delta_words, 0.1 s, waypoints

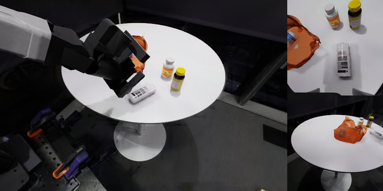R -56 355 355, 41 71 57, 60 26 -76, 66. Camera 472, 4 75 66, 100 -5 0

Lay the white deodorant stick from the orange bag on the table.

R right 2 up 9 away 2 tipaway 1 tipright 1 close 1
